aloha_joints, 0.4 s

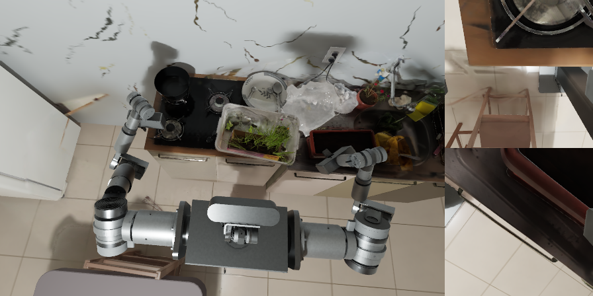R joints 127 -58 -89 -119 43 134 -20, 371 -423 157, 29 0 -96, 61 -77 18, 80. L joints -124 -75 115 -113 -37 134 -40, 460 422 165, 0 1 -100, -2 -100 -1, 80. Camera -9 47 1308, 33 2 -94, 8 -100 0
[-2.162, -1.305, 2.008, -1.965, -0.638, 2.343, -0.697, 1.00, 2.213, -1.015, -1.552, -2.083, 0.749, 2.337, -0.342, 1.00]

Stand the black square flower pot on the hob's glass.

[-2.167, -1.306, 2.009, -1.963, -0.640, 2.345, -0.699, 1.00, 2.238, -1.080, -1.570, -2.109, 0.683, 2.343, -0.244, 1.00]
